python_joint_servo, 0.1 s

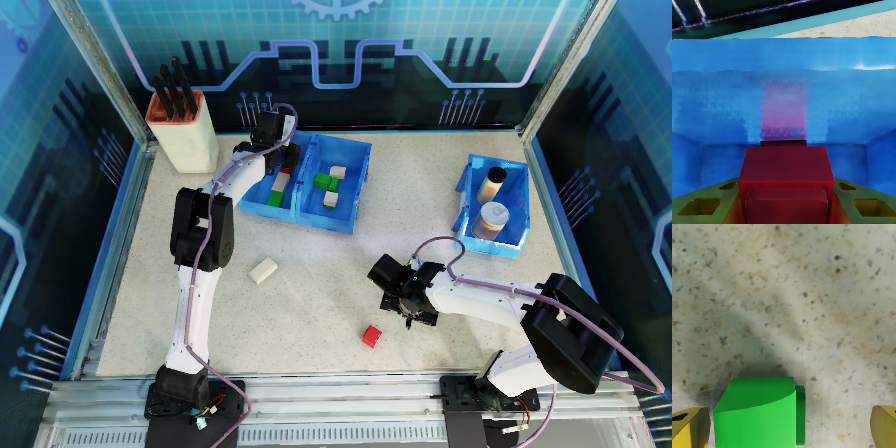R joints 48 86 41 -40 15 67, 190 -157 22, 24 -10 -97, -34 -94 2, 74. L joints -15 140 116 -21 -1 -2, 616 138 74, 67 -17 -72, -24 -97 0, 31. Camera -118 22 918, 51 -2 -86, -2 -100 1
right.servo_j([0.838, 1.503, 0.717, -0.695, 0.253, 1.163])
right.gripper.move(0.074)
left.servo_j([-0.266, 2.444, 2.019, -0.367, -0.015, -0.028])
left.gripper.move(0.031)

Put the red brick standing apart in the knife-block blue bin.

right.servo_j([0.829, 1.537, 0.713, -0.649, 0.237, 1.155])
right.gripper.move(0.034)
left.servo_j([-0.267, 2.473, 1.997, -0.308, -0.021, -0.027])
left.gripper.move(0.044)
